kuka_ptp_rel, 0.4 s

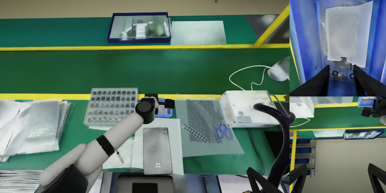R joints 52 71 127 -141 5 -67 -68, 279 -262 380, 79 -3 -61, 5 100 1, 89. L joints -41 -2 -51 -61 -35 39 -61, 563 -49 32, 20 -13 -97, -98 5 -20, 34. Camera 298 -26 652, 47 3 -88, 1 -100 -3

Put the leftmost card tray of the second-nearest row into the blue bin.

L: PTP_REL {A1 -0.10, A2 0.01, A3 0.11, A4 -0.23, A5 -0.21, A6 0.18, A7 -0.40}
L: GRIP(33.0)
